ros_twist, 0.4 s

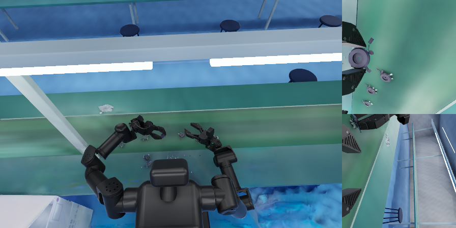R 527 -139 155, 70 69 -19, 69 -72 -11, 66. L 495 49 110, 1 -62 -79, 43 -71 56, 41. Camera -160 -26 1324, 57 0 -82, -3 -100 -3

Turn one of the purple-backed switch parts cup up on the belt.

right_twist: {linear: {x: -0.073, y: 0.125, z: -0.005}, angular: {x: 0.20, y: -0.01, z: 0.79}}
right_gripper: {position: 0.066}
left_twist: {linear: {x: -0.028, y: -0.021, z: 0.062}, angular: {x: -0.89, y: -0.22, z: -0.19}}
left_gripper: {position: 0.028}
